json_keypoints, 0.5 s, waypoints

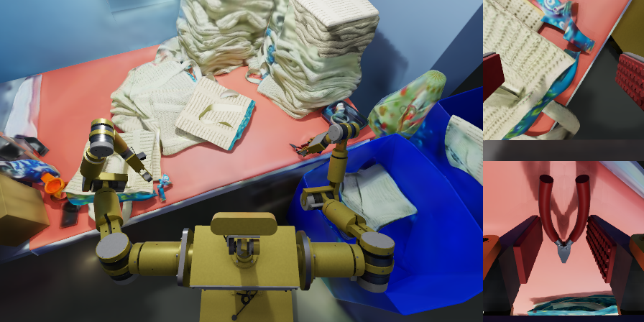R 574 -287 45, 28 38 -88, -80 60 0, 38. L 361 440 197, 1 -2 -100, -68 -73 1, 83. Camera -113 -5 1192, 47 2 -88, 1 -100 -2
{"right": {"points": [540.3, -332.7, 150.8, 597.1, -304.8, 44.8, 551.1, -270.0, 45.0]}, "left": {"points": [360.5, 442.9, 317.3, 326.2, 402.7, 197.9, 396.6, 477.8, 196.8]}}

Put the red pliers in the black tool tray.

{"right": {"points": [613.3, -439.6, 193.7, 668.8, -414.1, 89.9, 656.8, -398.2, 89.3]}, "left": {"points": [360.3, 442.9, 317.3, 326.1, 402.7, 197.8, 396.7, 477.8, 196.8]}}
